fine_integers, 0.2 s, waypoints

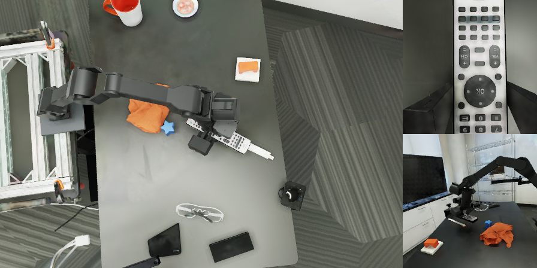R 492 -155 66, 31 -23 -92, -61 -79 -1, 47. Camera 409 -340 1125, 3 17 -98, 99 -15 0
49212,-15494,6553,28113,-9574,5646,4660

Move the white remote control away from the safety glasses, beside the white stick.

48980,-9392,5840,28702,-8238,5753,3315
